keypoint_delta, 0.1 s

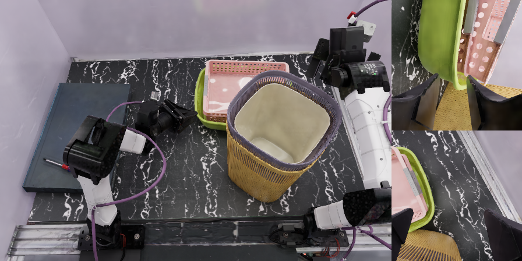R 363 623 548, 39 58 71, 89 -3 -46, 92. L -39 867 588, 64 34 69, 33 -93 15, 36. Camera 952, -2 85 52, 100 3 0

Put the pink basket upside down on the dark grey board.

R500500500500500500500500500 L474491532534457463542470483
